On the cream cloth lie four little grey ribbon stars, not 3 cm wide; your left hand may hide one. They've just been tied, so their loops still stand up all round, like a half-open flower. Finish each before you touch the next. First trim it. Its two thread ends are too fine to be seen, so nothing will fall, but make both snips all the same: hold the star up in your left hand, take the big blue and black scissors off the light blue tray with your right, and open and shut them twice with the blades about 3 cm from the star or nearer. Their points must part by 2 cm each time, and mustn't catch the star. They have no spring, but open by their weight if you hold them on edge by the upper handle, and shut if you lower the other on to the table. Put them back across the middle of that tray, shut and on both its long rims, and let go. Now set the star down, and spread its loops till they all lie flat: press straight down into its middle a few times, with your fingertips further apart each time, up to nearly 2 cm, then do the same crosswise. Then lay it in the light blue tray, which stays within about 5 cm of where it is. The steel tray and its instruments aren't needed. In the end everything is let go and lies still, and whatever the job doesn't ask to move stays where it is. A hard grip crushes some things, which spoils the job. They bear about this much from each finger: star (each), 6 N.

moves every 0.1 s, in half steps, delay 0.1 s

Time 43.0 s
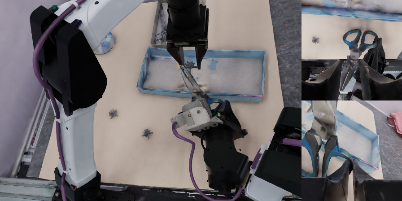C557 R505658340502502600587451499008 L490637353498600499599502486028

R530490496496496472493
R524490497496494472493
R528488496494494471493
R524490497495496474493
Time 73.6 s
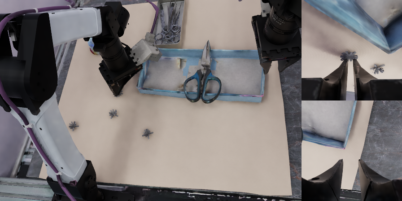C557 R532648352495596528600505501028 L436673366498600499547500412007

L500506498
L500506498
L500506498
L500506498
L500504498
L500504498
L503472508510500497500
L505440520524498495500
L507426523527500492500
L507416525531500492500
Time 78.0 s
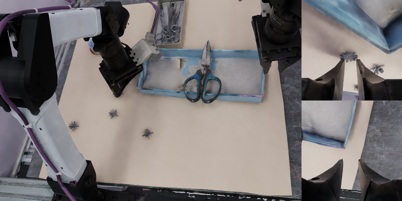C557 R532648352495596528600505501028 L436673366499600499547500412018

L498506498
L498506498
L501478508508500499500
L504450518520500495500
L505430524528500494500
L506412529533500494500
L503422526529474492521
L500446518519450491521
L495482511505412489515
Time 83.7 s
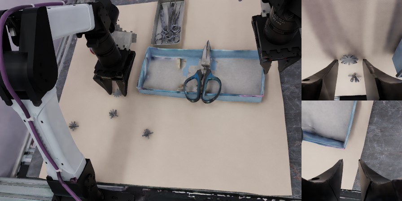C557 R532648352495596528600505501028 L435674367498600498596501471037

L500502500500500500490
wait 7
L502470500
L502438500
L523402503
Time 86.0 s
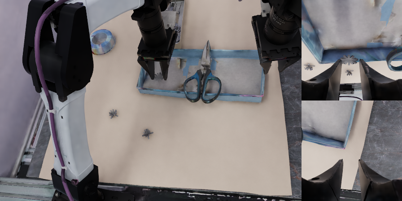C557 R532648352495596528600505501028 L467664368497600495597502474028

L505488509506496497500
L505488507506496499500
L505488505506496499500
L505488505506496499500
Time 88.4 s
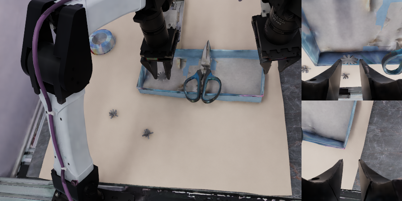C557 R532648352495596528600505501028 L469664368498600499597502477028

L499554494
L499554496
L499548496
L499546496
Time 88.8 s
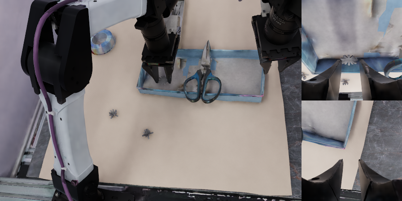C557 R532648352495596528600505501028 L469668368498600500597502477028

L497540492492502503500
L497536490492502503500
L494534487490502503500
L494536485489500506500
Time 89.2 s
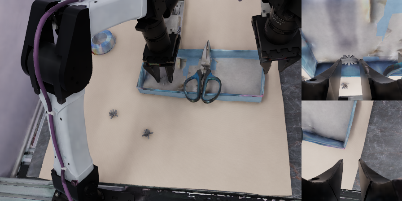C557 R532648352495596528600505501028 L470669369500600503597501477028

L494534485489500506500
L494534485489500506500
L494530485490502503500
L496518488494500503500
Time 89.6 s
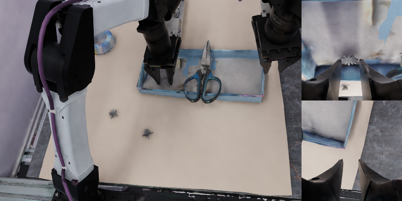C557 R532648352495596528600505501028 L469672369498600500597502477028

L499506494
hold
hold
L500500498500500500506
L500502498498500500506
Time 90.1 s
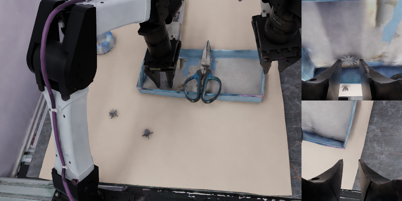C557 R532648352495596528600505501028 L469673368497600498597502477028

L500502498498500500505
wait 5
L502468498
L502436498
R478490505 L498396482503492494500
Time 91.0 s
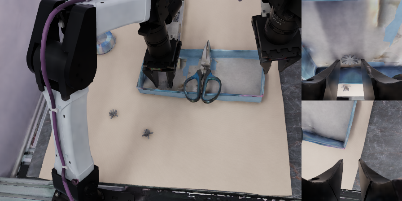C557 R532648352495596528600505501028 L468673368496600498597503477032

R457480510 L494358471509484491500
R418484521 L479366432518464484500
R394504524500500500500 L467386399525448477500
R385534519496502497500 L455448371525436475507
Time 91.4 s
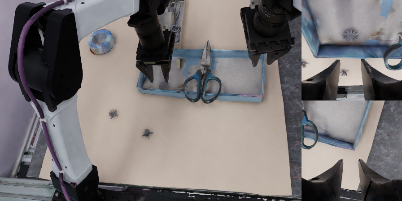C557 R524643356492594533600507503028 L466660362499600502599501485033

R391550512491504493500 L460492378526428470507
R415552513493508493500 L480524422527436472505
R437552512495508495500 L494534454527446474500
R476556501491510491500 L509536493514464484500
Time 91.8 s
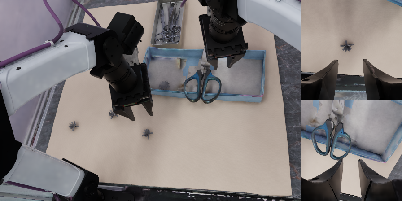C557 R506647359490594532599508506028 L456659339504600509599495512039

R498556500489508489500 L513538508501478494500
R508552501489508489500 L516528516496488499500
R510550497491506489500 L512526513494494501500
R510536497493504491500 L509510511
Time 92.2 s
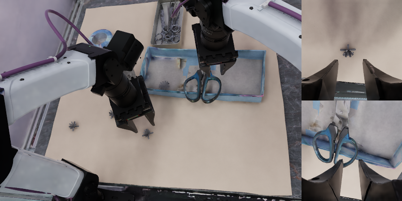C557 R502655359493596528600506504028 L455667335504599509596494526039

R510524499495504493500 L509500511
R510520499495504495500 L509494511
R508520497495504495500 L507494509
R508520499495504495500 L507494507
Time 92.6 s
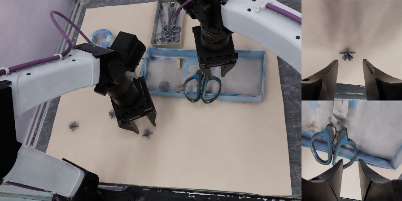C557 R502656359494596528600505503028 L456668335503600508596494526039

R508520499495504495500 L507494507
R508518499497502494500 L507494507
R506510499 L505494507
R504502499 L505494505
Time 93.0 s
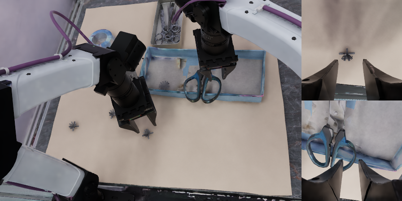C557 R503658359496596526600503502028 L456668336504600509596494527039

L505494505
L503494506
L503494506
L503494506
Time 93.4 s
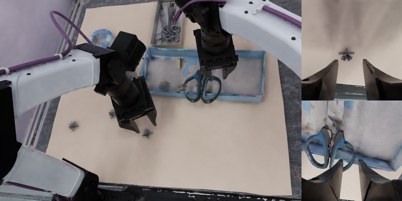C557 R503659359497596526600503502028 L456668336504600509596494527039

L503496506
L503496506
L503496506
R500496500 L502496504
R498494502 L501498504
R498492502 L500498502
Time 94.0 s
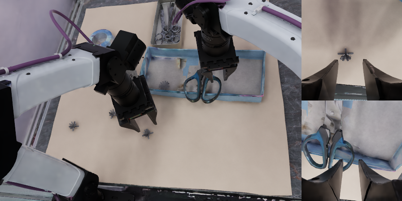C557 R504659358498597525600502502028 L456668336504599509596493527039

R498492502
R498492502
R498492502
R498492502
R498494502
R498494502
R500502498498500500500 L506502499498508502500
R503512496496498499500 L510502497499516504500
R503524494494498497500 L510506497497516504500
R505538491491498495500 L503512492495512505500
R505546489489498493500 L494518489491508507500
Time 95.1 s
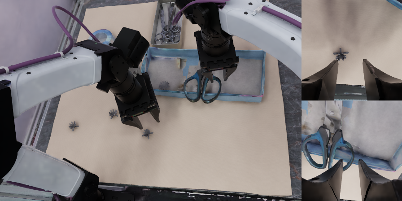C557 R504660358498597525600502502028 L459667337505599511597492523039

R505554489489498493500 L493516489493506507500
R505554491489498493500 L493516489493504507500
R505558489487498494500 L493516489493504505500
R505554491489498493500 L493516489491504505500
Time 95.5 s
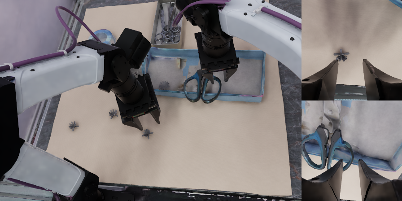C557 R504661358498597525600501502028 L458668337504599509597494522039

R503552492489498493500 L492518487491504505500
R503546492489498493500 L490526483487504508500
R503544494491498495500 L488532481485504510500
R503542494491498495500 L487534479483504512500
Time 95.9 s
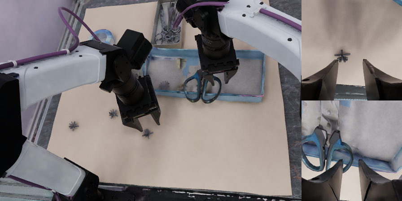C557 R504662358499597523600500502028 L458669336503600507597496522039

R503538494491498495500 L487532479483504510500
R503536494491498495500 L488526483487504508500
R501526496494500497500 L490520485489504507500
R500508498 L490514487493504505500
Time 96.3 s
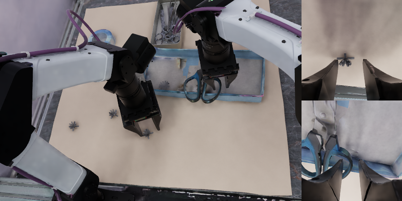C557 R505667357501598520600498502028 L457672334500600501597500522039

R498490500 L493512489493504505500
R498484502 L493510491495504505500
R498484502 L493510491495504505500
R498484502 L493510491495504505500
R498484502 L493508491495504505500
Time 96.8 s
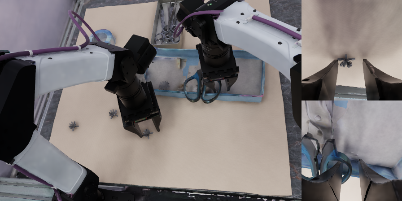C557 R505669356502598519600497502028 L457673334499600500598501522039

R498486500 L495506493
R500488500 L497502494
R500490500 L497502494
R500490500 L498502496
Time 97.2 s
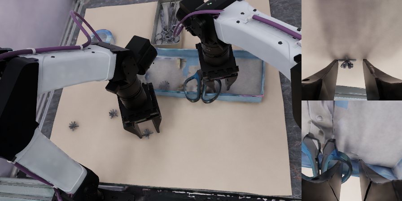C557 R505669357502598519600498502028 L457674334498600499598502521039

R500490500 L499502496
R498490500 L499502496
R498490500 L499502496
R500492500 L499502496
R500494500 L499502496
L499502496
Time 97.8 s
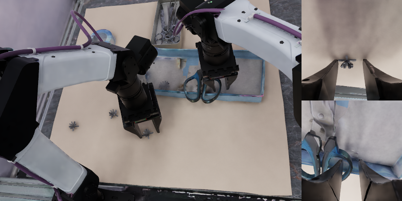C557 R504667357501598520600498502028 L457674334498600499598502520039

L499502496
R500506498 L499502496
R500506500 L499502496
R502506500 L499502496
R502506500 L499502496
R500506500 L499502496
R500506500 L499502496
R500506500 L499502496
R500506500 L498502496
R500510500 L499502496498498500487
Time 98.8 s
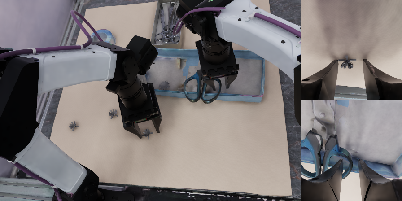C557 R504667357501598520600499502028 L457674334498600499598502520039

R502514498498498498500 L499502496498498500487
R502514498498498498472 L498502496498498500490
R502514498498498498472 L491502495
R502514498498498498483 L491502495
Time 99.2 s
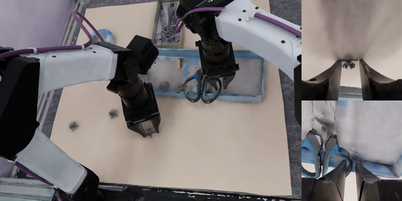C557 R504667357501598520600499502012 L458674334499600499598501520028

R502514498498498498494 L491502495
R502514498498498498494 L491502495
R502514498498498498494 L493502493
R502512498 L493502495
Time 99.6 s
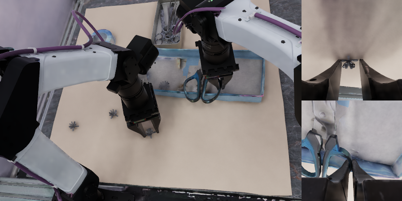C557 R504667357501598520600499502007 L458674334499600499598501520028

R502512498 L493502495
R502512498 L496464499498502502500
R502512498 L496426502
R502512498 L507380525500512502500
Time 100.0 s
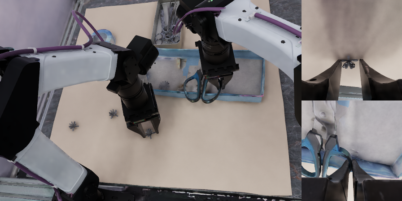C557 R504667357501598520600499503007 L457673333498600497598503520028

R502512498 L528340563508522497500
R500490502502500502494 L540328588509534495500
R497468504507500505494 L537334586506542497500
R496448502513500510494 L530370573496546502500
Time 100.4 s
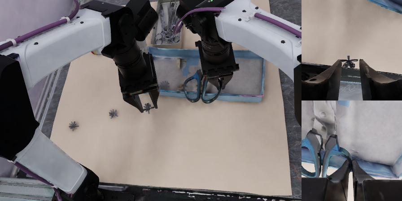C557 R504667357501598520600499503007 L462652343500600501599500512028

R496430502518502518494 L522398562493548505500
R495416495530502526494 L513442541495540505500
R491402495541502535494 L507474525496532502500
R483394492559502537494 L501490506498520502500
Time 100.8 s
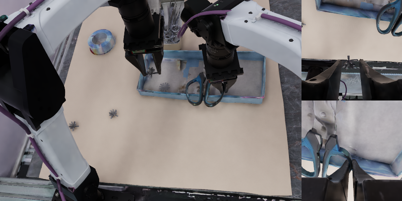C557 R506667354499598521600500503007 L467639355499600499600501495028

R470388504576502539494 L503488506502514500500
R461396507591502531494 L508484513507508495500
R453406512600504521494 L508480517511506494500
R454414518609508514494 L510480517511506494500
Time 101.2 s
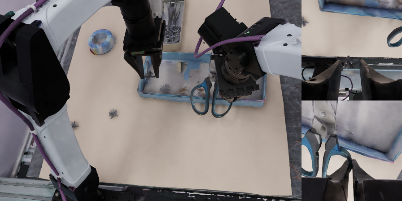C557 R509661343489590543599509508007 L466640353495600494599504489028

R461410523612510512494 L510480517511506494500
R469406528614512507494 L510482515509504495500
R476398529616514505494 L506488511507502495500
R476398533608514496494 L505492505506502497500
